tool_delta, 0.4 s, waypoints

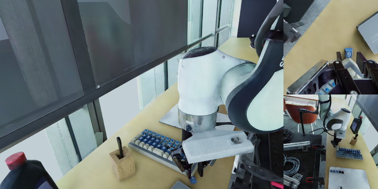R 114 417 356, 1 100 0, -99 1 -15, 32. Camera 450, -4 41 91, 100 9 0

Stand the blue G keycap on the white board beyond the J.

R500502516499500500501
